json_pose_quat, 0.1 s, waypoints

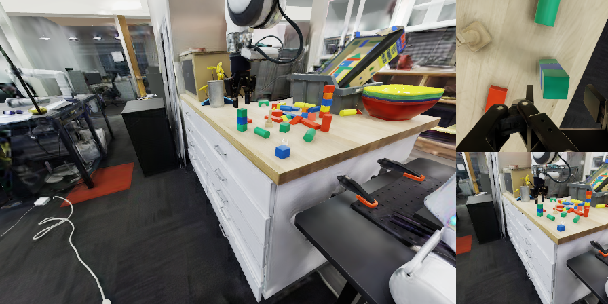R 559 227 109, -1 0 -100, -28 96 0, 57. Camera -9 534 249, 81 -34 -47, -41 -91 -6
{"arm": {"position": [0.559, 0.227, 0.109], "rotation": [0.004, 0.140, -0.990, 0.001], "gripper": 0.057}}

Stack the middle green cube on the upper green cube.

{"arm": {"position": [0.557, 0.226, 0.079], "rotation": [0.003, 0.132, -0.991, 0.001]}}
